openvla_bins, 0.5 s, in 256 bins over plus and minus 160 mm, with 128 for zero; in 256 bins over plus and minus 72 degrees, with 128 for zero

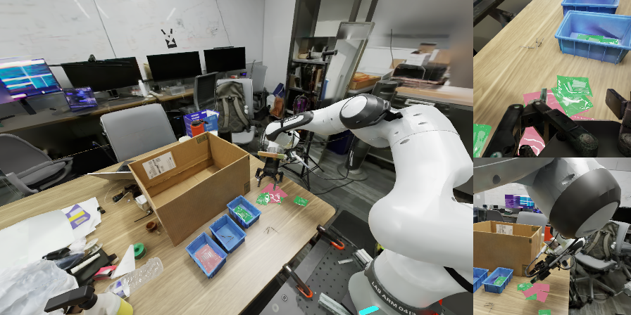R 154 162 907, -28 93 -24, -88 -15 46, 75. Camera 738, -5 -81 -59

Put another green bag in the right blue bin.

129 128 128 128 128 128 235
